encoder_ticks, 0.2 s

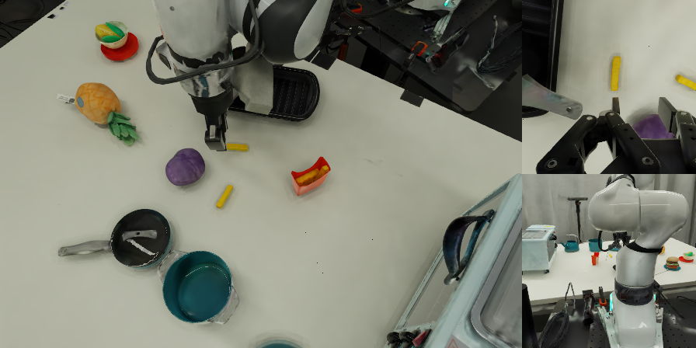R joints 0 43 0 -90 1 132 42, 695 0 87, -2 2 -100, 68 74 -1, 47. Camera 890 335 665, -30 -34 -89, -74 68 -1
2045,2533,2048,1022,2061,3553,2523,47

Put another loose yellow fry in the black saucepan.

2064,2493,2026,930,2070,3619,2607,44
